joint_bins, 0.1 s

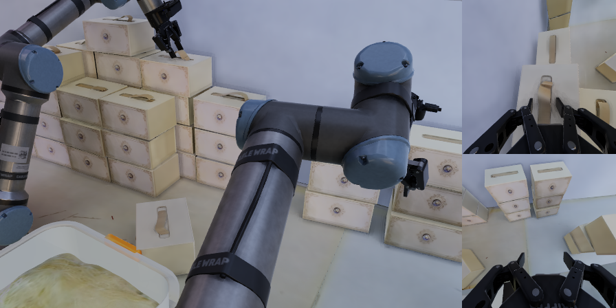R joints -73 -53 -112 -77 81 16, 372 -543 420, 48 -2 -88, -2 -100 1, 87. L joints -85 -118 -39 -96 72 83, 746 326 484, 30 -28 -91, -95 -20 -25, 55. Camera -316 -666 831, 72 51 -47, 58 -82 0

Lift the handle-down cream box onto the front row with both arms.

144 135 123 122 123 138 233 128 134 125 123 128 132 159
